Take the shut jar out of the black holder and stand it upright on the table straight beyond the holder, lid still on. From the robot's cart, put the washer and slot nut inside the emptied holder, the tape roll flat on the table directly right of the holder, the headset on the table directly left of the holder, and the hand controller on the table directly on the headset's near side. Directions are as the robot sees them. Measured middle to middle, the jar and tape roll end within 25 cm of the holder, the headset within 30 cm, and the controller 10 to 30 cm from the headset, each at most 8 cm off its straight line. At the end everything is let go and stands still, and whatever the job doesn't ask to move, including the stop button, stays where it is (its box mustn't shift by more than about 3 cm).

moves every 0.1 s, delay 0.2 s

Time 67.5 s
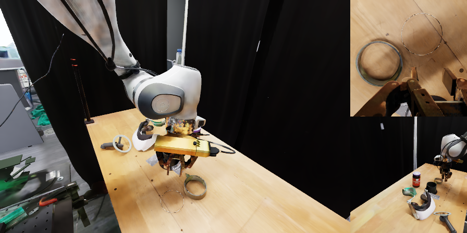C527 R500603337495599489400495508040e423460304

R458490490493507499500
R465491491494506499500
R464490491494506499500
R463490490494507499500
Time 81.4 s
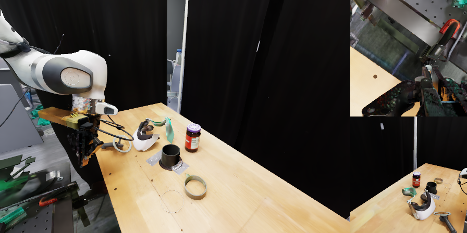C527 R425595339486594467405498532010e395448285

R536504518506492500491
R539505520507491500491
R545506523508490499491
R537506518507492499491
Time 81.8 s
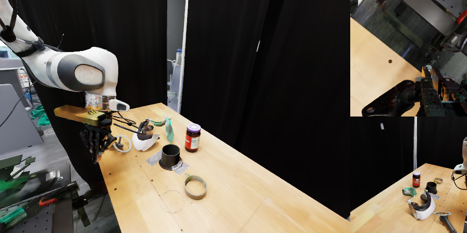C527 R435593342489595470404497527010e397448288

R538507519507492499491
R540507520507492499491
R545506523508491499491
R537506519507492499491
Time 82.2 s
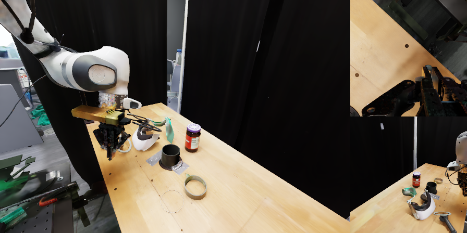C527 R446593347491596474402496520010e400449291

R539506520507492499491
R540506522508491499491
R545506525509491499491
R535506521507493499491
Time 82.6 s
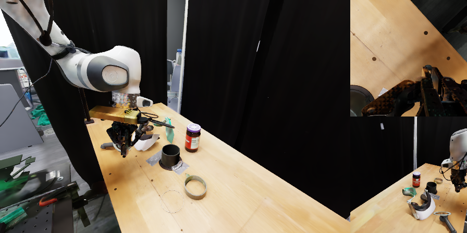C527 R457593351494597478401496514010e404451295

R536507522508493500491
R538507524508492500491
R543506527510491500491
R535506523508493500491
